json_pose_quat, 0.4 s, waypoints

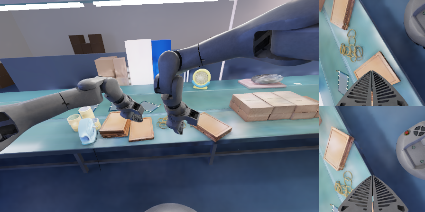R 397 -62 173, 35 -19 -92, -81 44 -39, 0. L 517 163 173, 46 -25 -85, -75 41 -52, 0. Base. Camera -114 26 632, 87 3 -50, 1 -100 -4
{"right": {"position": [0.397, -0.062, 0.173], "rotation": [0.103, -0.499, 0.843, -0.173], "gripper": 0.000}, "left": {"position": [0.517, 0.163, 0.173], "rotation": [0.138, -0.492, 0.828, -0.232], "gripper": 0.000}, "base": [0.000, 0.000, 0.000]}

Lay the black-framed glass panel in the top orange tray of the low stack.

{"right": {"position": [0.397, -0.061, 0.173], "rotation": [0.104, -0.498, 0.843, -0.172]}, "left": {"position": [0.517, 0.163, 0.172], "rotation": [0.137, -0.491, 0.829, -0.231]}, "base": [0.017, 0.010, -0.004]}
